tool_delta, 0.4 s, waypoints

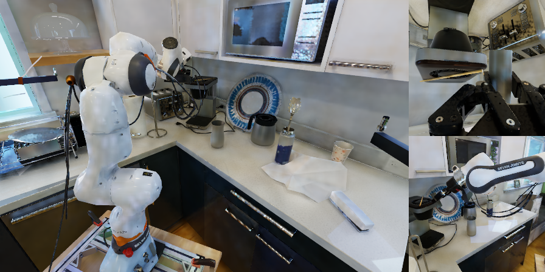R -146 233 1200, 1 59 80, -100 -5 5, 32. Camera 626, 0 47 88, 100 0 0

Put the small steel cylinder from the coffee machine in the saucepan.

R611637436503549514468
